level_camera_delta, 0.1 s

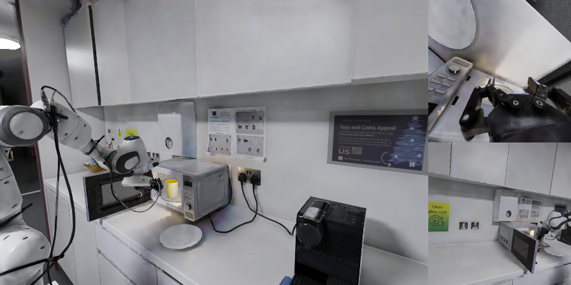R -332 417 1043, 11 94 33, -98 5 19, 88. Camera 560, 0 14 99, 100 2 0

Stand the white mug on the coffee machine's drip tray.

R489483524513534496500
